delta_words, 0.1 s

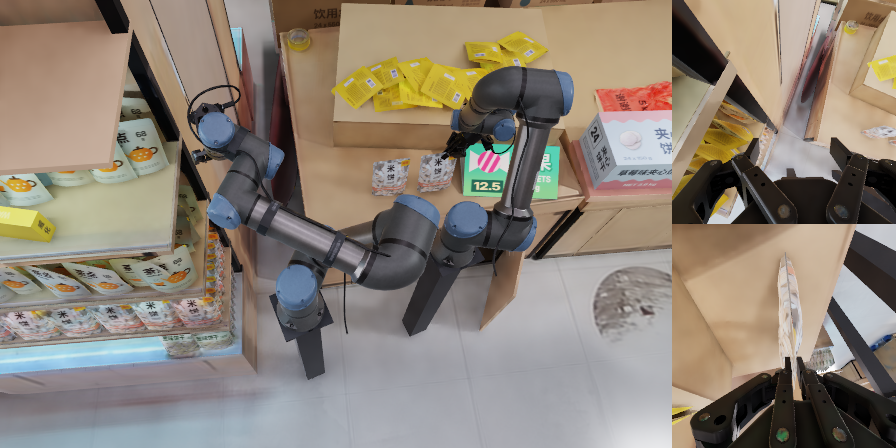R 430 1626 1145, -65 73 -21, 11 -19 -98, 9. L -316 1122 797, -19 88 42, 91 0 42, 87. Camera 2463, 0 89 46, 100 0 0

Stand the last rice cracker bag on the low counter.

R down 3 tipaway 0 close 1 L open 1
